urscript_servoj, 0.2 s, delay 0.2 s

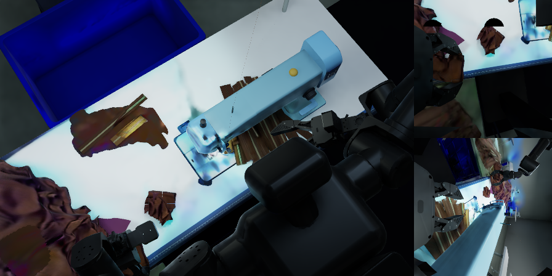R joints 31 -114 45 -136 -36 -38 -17, 229 -166 112, 43 75 -50, 87 -50 0, 54. L joints -34 109 -68 -142 10 21 -48, 193 336 32, -3 -16 -99, -99 16 1, 82. Camera -49 268 1531, 27 -18 -95, -56 -83 0
servoj([0.5469, -1.9962, 0.7801, -2.3769, -0.6313, -0.6633, -0.2983]) # right
rq_move(128) # right
servoj([-0.6013, 1.9012, -1.1937, -2.4729, 0.1717, 0.3689, -0.8314]) # left
rq_move(61) # left

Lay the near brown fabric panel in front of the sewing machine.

rq_move(126) # right
servoj([-0.6208, 1.8973, -1.1623, -2.5427, 0.1885, 0.4256, -0.8512]) # left
rq_move(158) # left
